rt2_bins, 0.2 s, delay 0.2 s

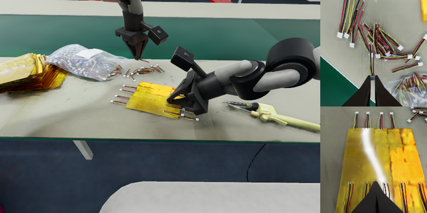R 366 27 14, 21 76 -62, 97 -26 0, 0. L 553 135 40, 0 0 -100, -81 59 0, 5. Base. Camera 62 59 302, 70 0 -72, 1 -100 1

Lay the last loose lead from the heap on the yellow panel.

0 128 128 128 128 128 128 255 108 135 127 128 129 142 255 128 128 128
